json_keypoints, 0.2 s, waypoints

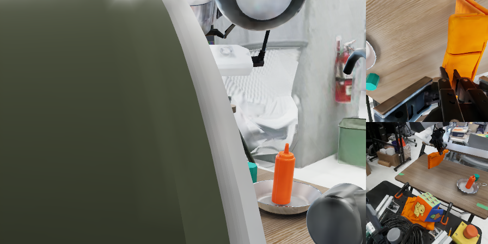R 624 80 171, 33 -16 -93, 44 90 0, 9. Camera -3 577 370, 75 -63 -23, -64 -77 0
{"arm": {"points": [584.5, 99.3, 282.9, 618.0, 66.3, 171.5, 630.9, 92.8, 171.4]}}

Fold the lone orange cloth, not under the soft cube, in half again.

{"arm": {"points": [587.8, 106.6, 250.7, 623.8, 77.7, 139.5, 632.7, 96.0, 139.5]}}
